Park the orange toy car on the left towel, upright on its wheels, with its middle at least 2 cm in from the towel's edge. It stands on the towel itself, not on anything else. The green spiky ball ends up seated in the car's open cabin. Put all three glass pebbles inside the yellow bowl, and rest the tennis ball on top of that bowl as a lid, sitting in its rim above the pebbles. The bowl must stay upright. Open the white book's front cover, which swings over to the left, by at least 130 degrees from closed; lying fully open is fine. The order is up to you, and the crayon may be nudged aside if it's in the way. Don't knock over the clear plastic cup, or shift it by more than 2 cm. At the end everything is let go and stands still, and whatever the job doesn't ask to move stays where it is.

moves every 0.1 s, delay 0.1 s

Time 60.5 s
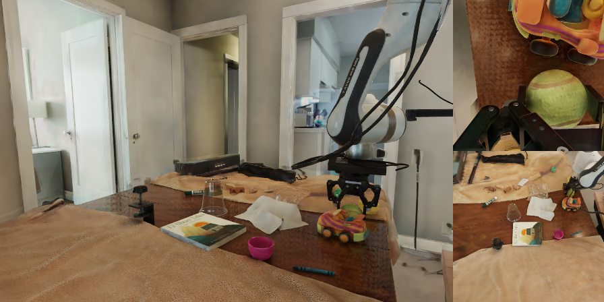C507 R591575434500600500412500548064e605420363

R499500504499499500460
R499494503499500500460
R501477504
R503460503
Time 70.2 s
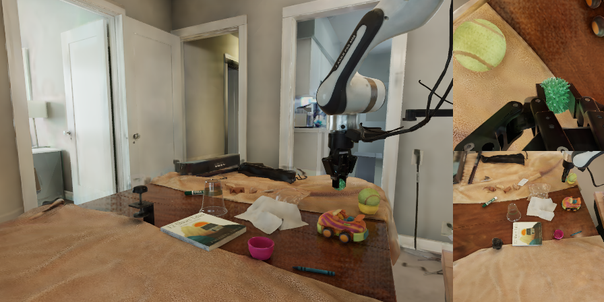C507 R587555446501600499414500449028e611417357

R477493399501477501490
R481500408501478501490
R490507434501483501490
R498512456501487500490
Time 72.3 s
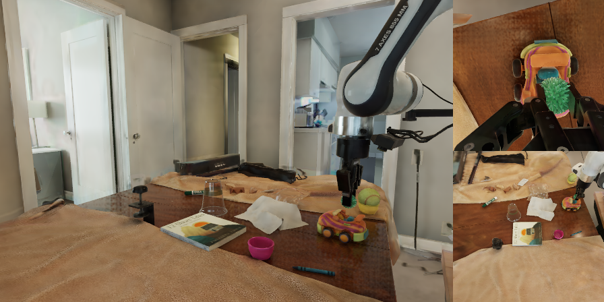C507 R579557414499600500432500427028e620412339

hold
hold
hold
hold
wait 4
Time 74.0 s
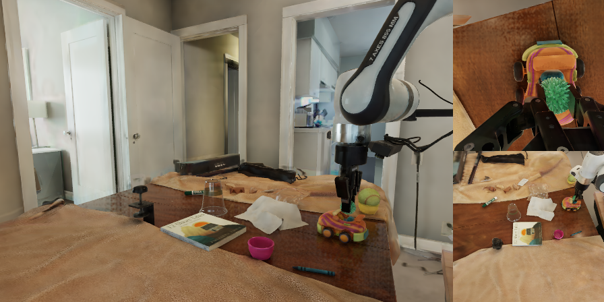C507 R579563415501600500431500427028e616413345

R497516502
R497510502
R498506502
R499503501500501502540
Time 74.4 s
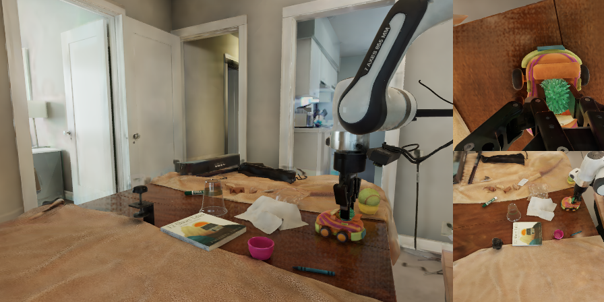C507 R579566416501600500431501428028e613414348

R499503500500501501540
R500503500500500501540
R499503500500500501540
R499502501500500502540
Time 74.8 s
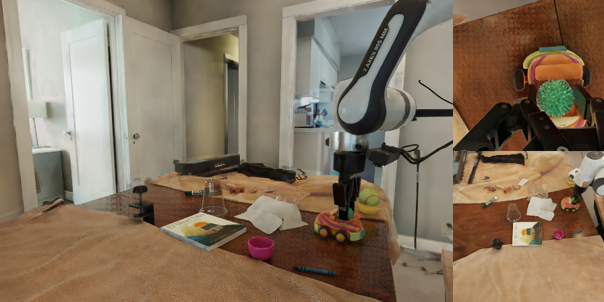C507 R579567416501600499430500428054e613414349

R499501501501500501534
R499505500501499501525
R500511499500499501517
R501516497500499500508
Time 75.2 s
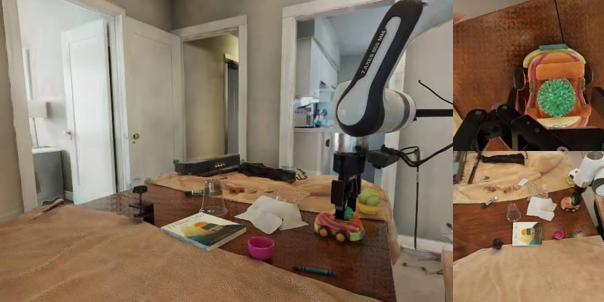C507 R578568416500600500430500429088e611415350

R501520497
R501515497
R500510497
R499504498
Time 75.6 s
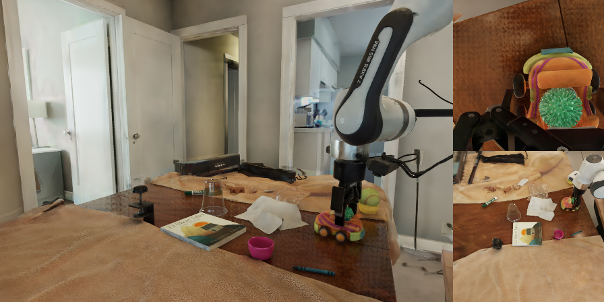C507 R579573416501600500430500429088e609416353

R498500499
R498498499
R498498499
R498498499
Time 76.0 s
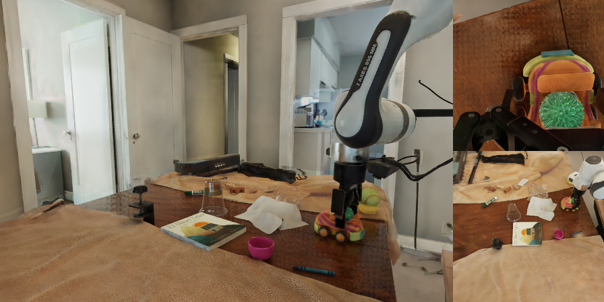C507 R579573415501600500430500428088e608416354

R499498499
R500498500
hold
R501498500
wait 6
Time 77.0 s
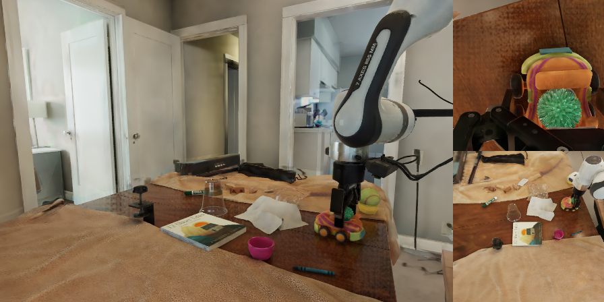C507 R578573416500600500430500428088e608416354

R501500498
R501500498
R500500498
R501500498
R501500498
R501500498
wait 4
R497500502
R495500503
R495500504
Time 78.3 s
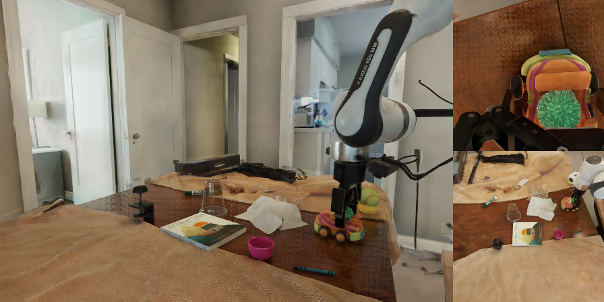C507 R578573415500600500431500428088e608416354

R496500504
R497500504500501500460
R497500504500501500460
R497500504500501500460
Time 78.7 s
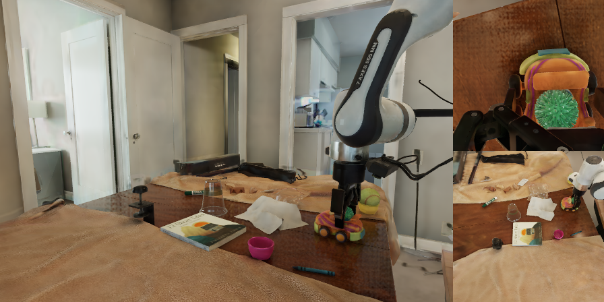C507 R578573415500600500431500428076e608416354

R497500504500501500460
R497500504500501500460
R498501504500501500460
R498496503500500500460
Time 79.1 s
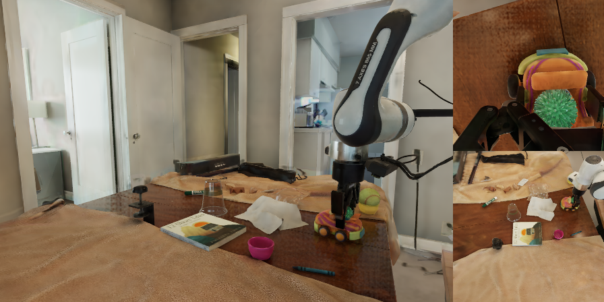C507 R578572416500600500431500428066e608416353

R499492502
R495480497
R492467493
R478460479
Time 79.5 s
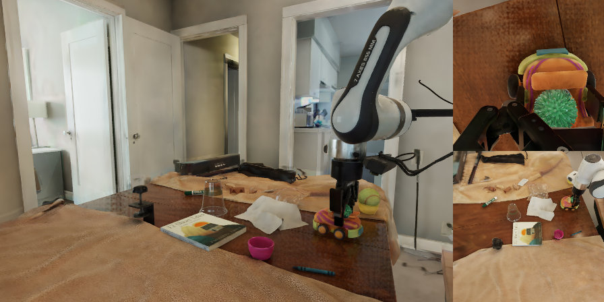C507 R577570416500600499431499428066e610415351

R465457465
R453463452
R449470443
R449480440
